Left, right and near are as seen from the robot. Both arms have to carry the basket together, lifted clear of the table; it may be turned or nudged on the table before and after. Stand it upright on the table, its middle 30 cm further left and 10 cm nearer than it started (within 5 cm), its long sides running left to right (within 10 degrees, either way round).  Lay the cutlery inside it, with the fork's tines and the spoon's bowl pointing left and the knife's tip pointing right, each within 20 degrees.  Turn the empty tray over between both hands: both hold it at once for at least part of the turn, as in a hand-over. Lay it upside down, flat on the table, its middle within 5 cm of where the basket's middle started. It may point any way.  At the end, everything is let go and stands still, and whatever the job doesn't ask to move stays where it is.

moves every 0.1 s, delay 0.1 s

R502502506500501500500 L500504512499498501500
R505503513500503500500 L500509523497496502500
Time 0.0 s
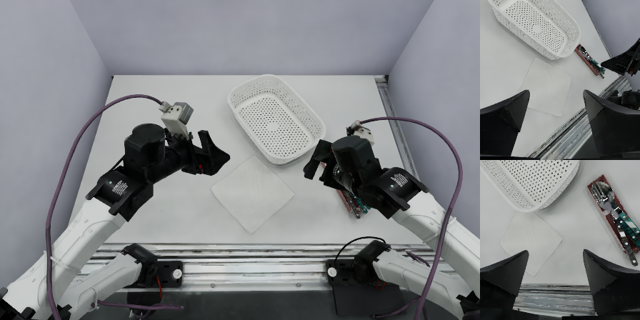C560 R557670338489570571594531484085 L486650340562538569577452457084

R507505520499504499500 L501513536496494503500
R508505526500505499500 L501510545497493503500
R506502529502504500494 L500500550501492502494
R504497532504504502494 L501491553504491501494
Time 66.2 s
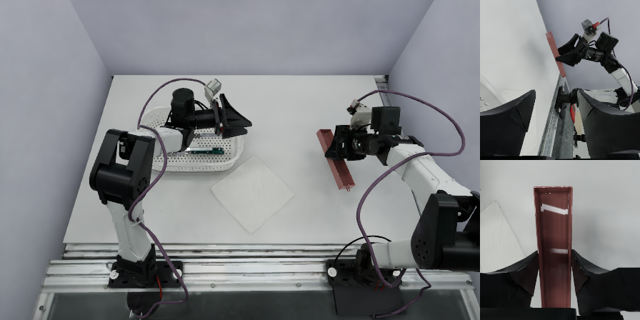C560 R573687364461573556592533522046 L509671376597510524516404476067

R475463514493509529490 L527459499493483478500
R475462515493509529490 L525461499492482478506
R475461515493509530490 L524462500491481478500
R476460518494509530490 L523464500490481478506
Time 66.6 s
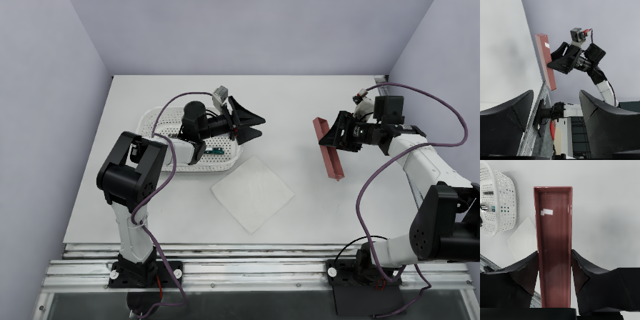C560 R567679369449565556582556509046 L519667374594501535504400492073

R477457521496509529490 L522465500490481477500
R477455523497509529490 L521466500490480477506
R477453524498509529490 L520467500489480477500
R477454523499508528490 L519471501490481478505
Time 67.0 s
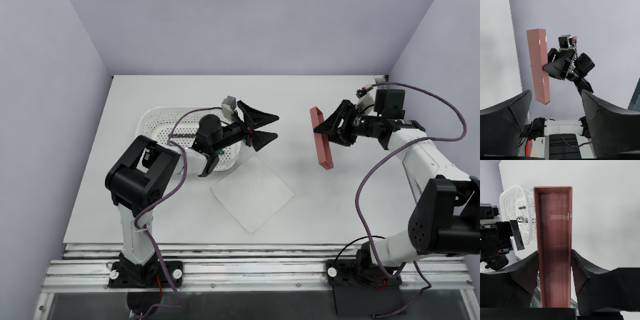C560 R562672374440556558566575496046 L529663371588495548490401507080

R479457521500507525490 L516475503491482480500
R481460518501506521490 L511480504493483482500
R484467513502503515490 L503483507496486486500
R487473509502501511490 L501485507499489489500
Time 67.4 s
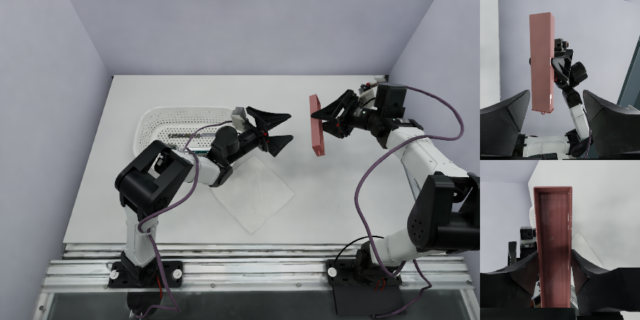C560 R558664379436545563548587486046 L537661369580491559477404517083

R489477507502500509490 L500485507502492490500
R490480506503499507490 L502486504504494491500
R490480506504499506490 L505485501505496492500
R491480505504498505490 L506481500506496492500
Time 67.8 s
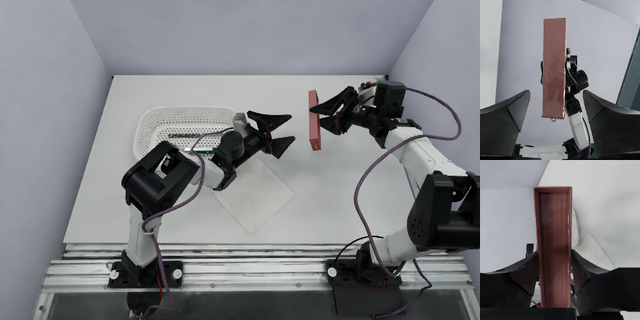C560 R556661381435541564540590483046 L538666370576494564475406521083

R491481505504498505490 L505475501507496491500
R491482504504498505490 L505475502507496490500
R492482504504498504490 L504476502507497491500
R492483503504498503490 L501476501507497491500
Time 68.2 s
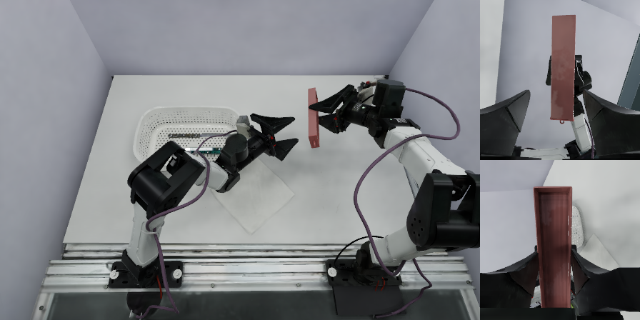C560 R556660382434539565537591482046 L541667370576493565474406521083

R493485502504497502490 L499474501507497492500
R493486502504497501490 L498472501507497492500
R494486502505497501490 L498472500507497492500
R494486501505497501490 L498473500507498492500
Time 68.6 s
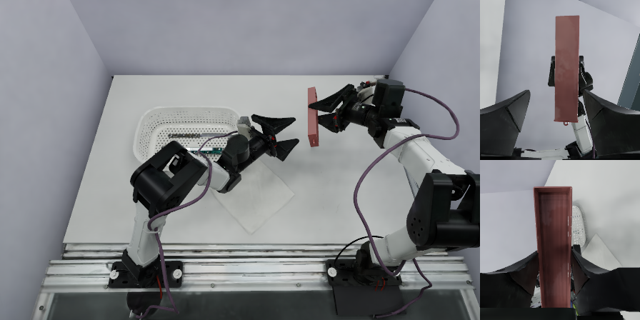C560 R555660382434538565535592481046 L541667371575493565473406521083

R495487501505497501490 L499474500507498493500
R496490500503498500490 L498478500506499494500
R498494500 L498485500504499496500
R499497500 L498492499502500498500
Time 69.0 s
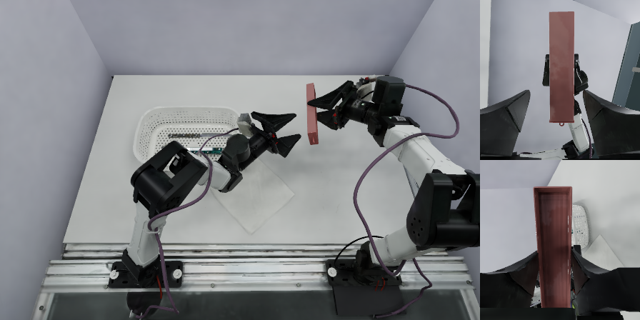C560 R554656383432535565535593486046 L541662371574486566468407516083

L499497499
R501502499
R501502499
R501502499
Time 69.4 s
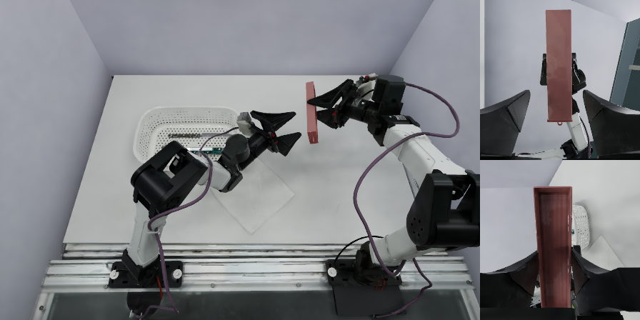C560 R554656383432535565535593486046 L541660371573484566466407514083

R501502499
R501502499
R501502499
R501502499
R501502499
R501501499 L505497500
L509494501
L513491502500501500500
L516488502
L512492502
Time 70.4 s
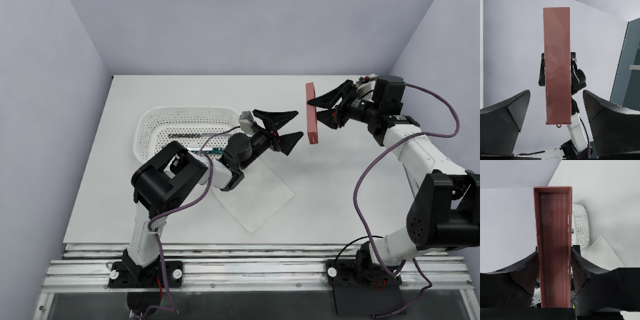C560 R554656383432536564535593485046 L543659371574483565466407514083

L508499502
L504504502
L503505502
L502504502
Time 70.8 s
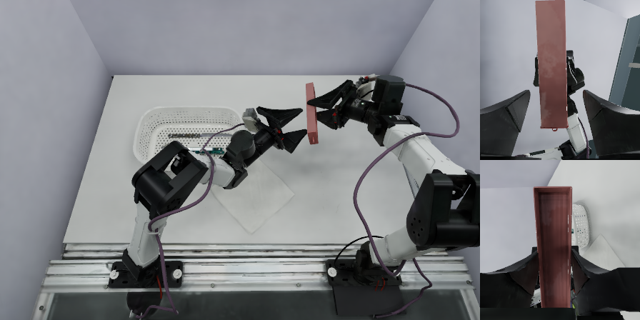C560 R554656383432536564535593485046 L545657371574483565466407514083

L502503502
L502503502
L502502501
L506501501
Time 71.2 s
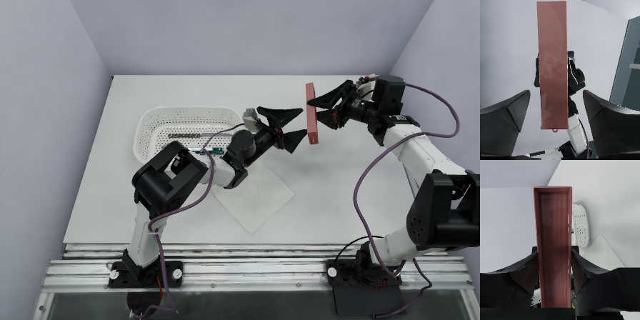C560 R554656383432536564535593486046 L545657371574483565466407515083

L509500500
L512498500
L514500500
L514503500
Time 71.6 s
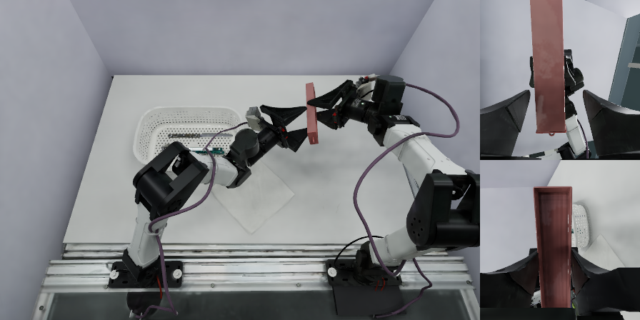C560 R554656383432536564535593486046 L548654371574482565465407514083

L514505501
L510510502499499503500
L506513503499499504500
L503516504499499504460
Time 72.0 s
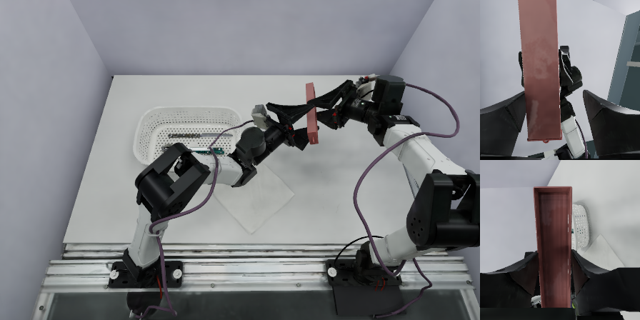C560 R554656383432536564535593486046 L551651370574481564464408514083

L501515504499499504460
L501513504500500503460
R500502500 L498503504502499500460
R500502500 L498502503502499500460
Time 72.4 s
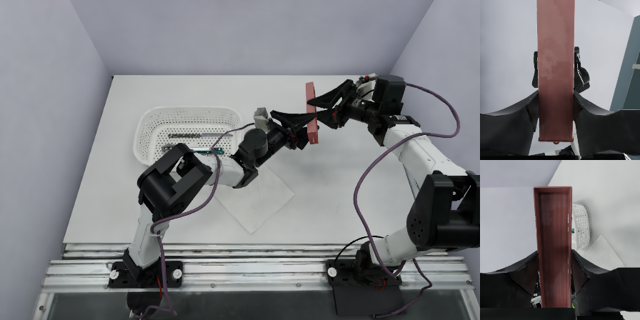C560 R553656383432535564535593486046 L553655369575485564467407516046

R500502500 L498502503502499500460
R500502500 L498502502
R499496502502500505490 L500508502501500505490
R498489504504501509490 L501513502500501510490
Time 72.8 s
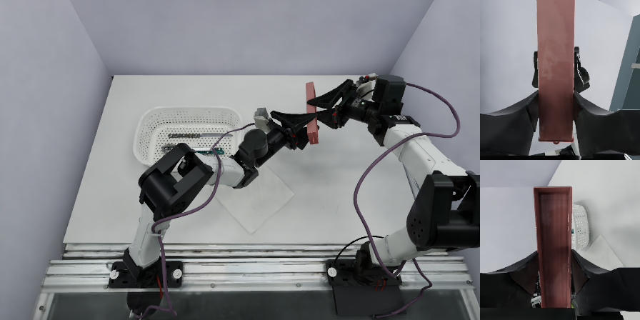C560 R553656383432535564536593487046 L553655370575484564466407515046

R498487504505501513490 L501516502500501516490
R497485503505501518490 L502519501499502520490
R498484501505500522490 L501519499498502525490
R497482499505500525490 L500519498497502528490
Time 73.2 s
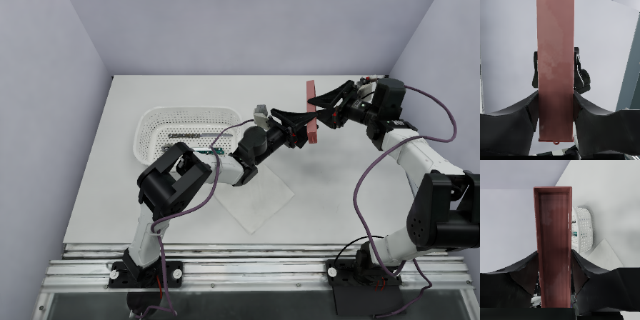C560 R554655384431526568527596490046 L553655371577487563475404511046

R497482498505499527490 L499518497497502530490
R497485497505499528490 L498519498497502531490
R497489497504498528490 L497521498497502531490
R498491496503498527490 L495520497496502530490
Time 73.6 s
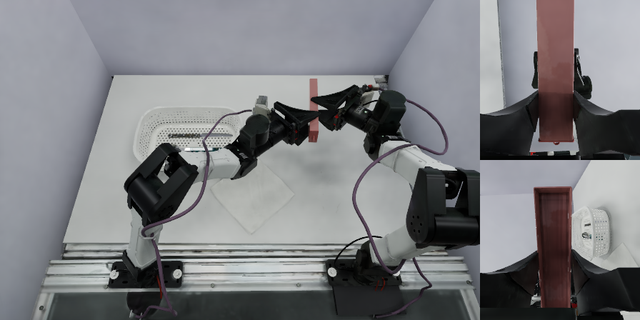C560 R555654384430511570509599493046 L554654371579500562493401509046

R497493496502498525490 L494515497497501527490
R497494494502498522490 L494510496498501524490
R497494494502497517490 L493509495498501519490
R496497494501497513490 L493506495498501514490
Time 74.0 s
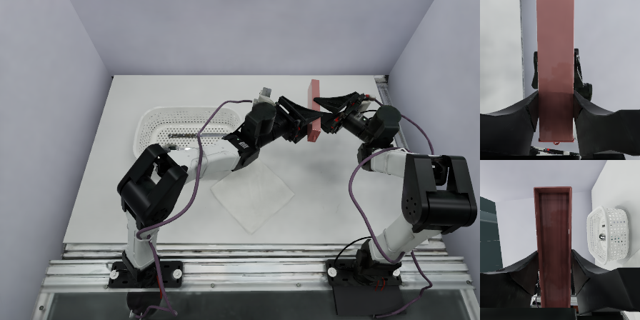C560 R555655384431496572488599494046 L554655371578515560513401508046

R494499493500497510490 L493503495498500510490
R494503493498496509490 L494500495498500509490
R494505493497496508490 L494498495498500508490
R494505494497496507490 L494498495498499506490
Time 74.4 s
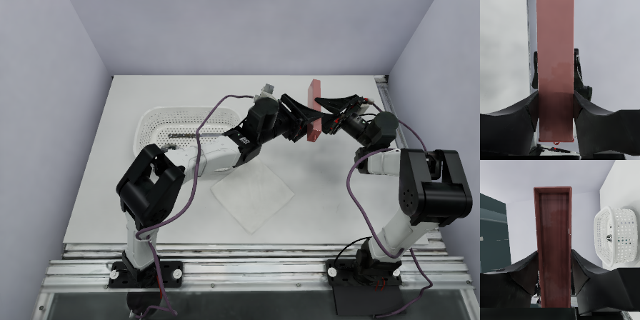C560 R556655385432491573481598495046 L554655371578520559520402507046

R494505493498496505490 L494498495499499505490
R493505493498496504490 L493498495499499504490
R493504493498496503490 L494497495499499503490
R493504493498496503490 L493497495498499503490
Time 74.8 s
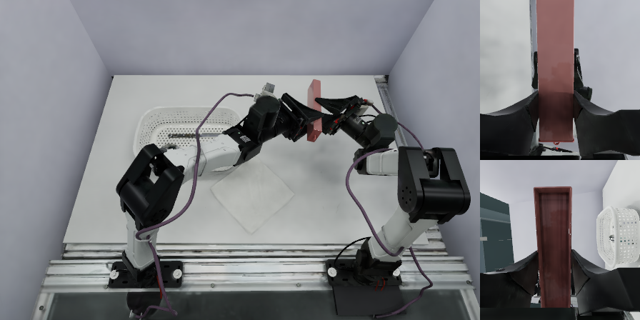C560 R556655385432489573479598495046 L554656371577522559522403507046

R493504493497496503490 L493497495498499503490
R494504494498496503490 L494497495499499503490
R496503495499496502490 L496497496
R498503496499497501490 L497498498
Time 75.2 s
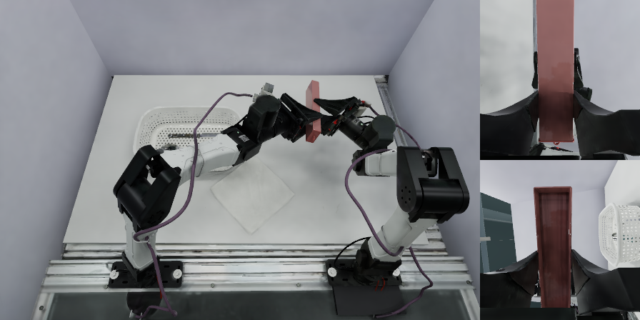C560 R554655384431488572477597494046 L553655371576525560525404508046

R499504497 L499498499
R500503498 L499497499
R500503499 L500498500
R500503499 L500498500
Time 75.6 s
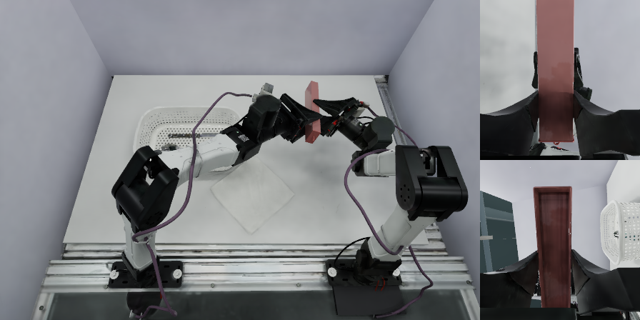C560 R554655383431487571475597493046 L553655370576526560526404509046

R500503499 L500498500
R500503499 L500498500
R499503499
R499503499 L500498501
R499503499 L500498501
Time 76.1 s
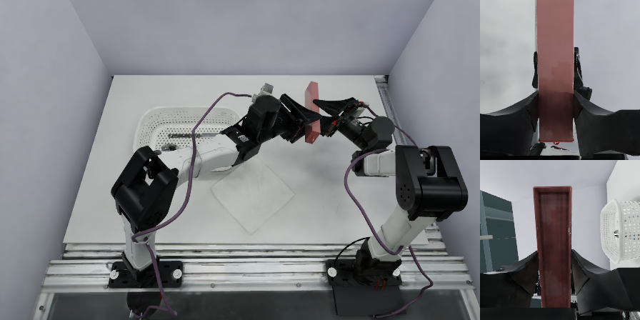C560 R554655383430488570475597493046 L553655370576526560526404509046

R500503500 L500498501
R500503500 L501498501
R499503500 L501498501
R499502500 L500498501
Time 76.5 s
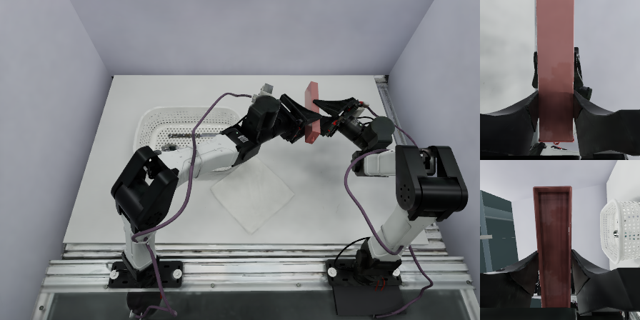C560 R554655383430488570476597493046 L553655370576526560526404509046

R499502500499500499534 L501498501
R500502500499500499534 L500498501
R500502500499500499532 L500498501
R504498506501504500500
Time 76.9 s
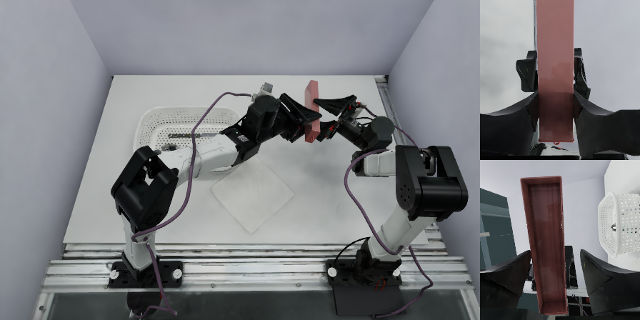C560 R552657380425490565478597489079 L552654371576524561525403507046

R506495509502507501500 L502502497
R506495509502507501500 L502503497
R506495509502507501500 L502503497
R519498504502506501500 L490503500498501502490
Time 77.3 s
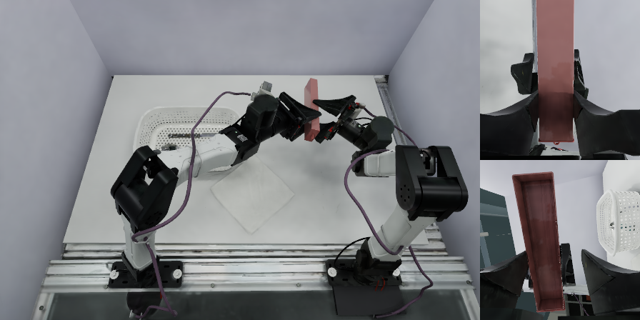C560 R552657381426490566478597489079 L552654371576524561525403507046

R530501498502505501500 L479503504499500505490
R539504491502503498500 L475512510500500512490
R543505485502500495500 L475521515502500519490
R533503480502497488500 L482529516503501525490
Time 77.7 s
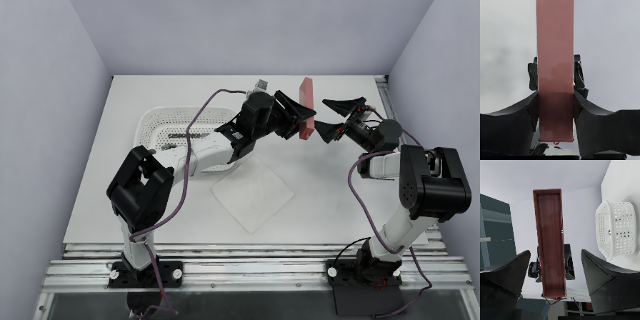C560 R564659382432491573478597490079 L546656374573528562531405506046

R524499476503495480500 L488533516503502528490
R514496473503494475500 L491536519503501530490
R510496473502494472500 L490547522502500532490
R510501477500494471500 L486561524500498535490
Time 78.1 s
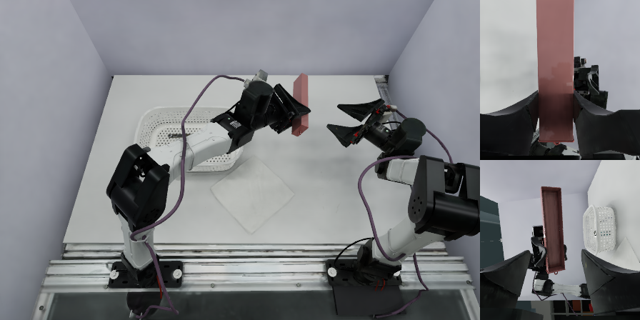C560 R571658376431500572494600494079 L545656377570536562547412499046

R512507481498495471500 L483565524500498536490
R513510480496496472500 L482561524501498536490
R512511477496496472500 L481555524502498535490
R512509475496496472500 L480552524502497534490
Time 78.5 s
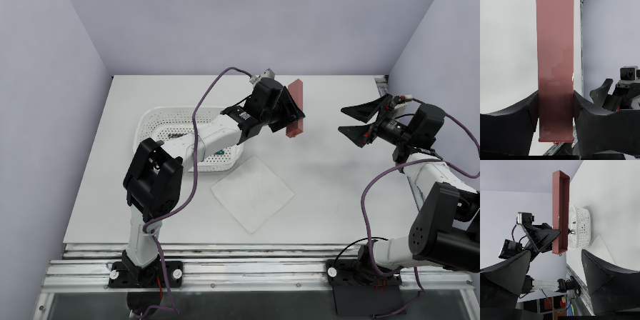C560 R575657372432518571523597497079 L543668383557552563569428496046

R513506475497497471500 L480552523502497534490
R515505475498497471500 L479553522502497535490
R515504475498498471500 L480554520501498535490
R516502475499498471500 L480553518501498536490
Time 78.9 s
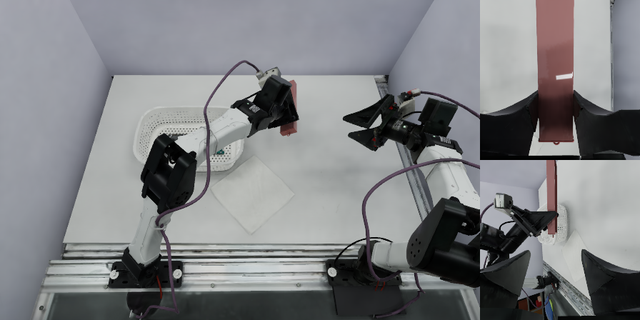C560 R579658367438537570549587497079 L540677391541561567586449494046

R516500476499498471500 L479552517501498536490
R517498477500498471505 L478553517502498536490
R517497478501498471505 L478554515501498536490
R515496481501499475500 L482555509500498531490
